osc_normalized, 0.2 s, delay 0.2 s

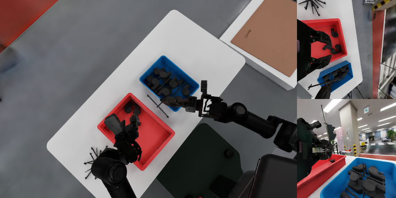R 496 -76 194, 84 50 -20, -23 0 -97, 3. L 563 100 178, 44 -37 -82, -34 -91 23, 46. Camera 401 112 1098, 16 -16 -97, -75 -66 -2

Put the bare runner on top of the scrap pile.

[0.029, 0.027, -0.012, -0.057, -0.030, -0.004, 1.00, -0.224, -0.151, 0.063, -0.234, -0.053, 0.065, 0.05]
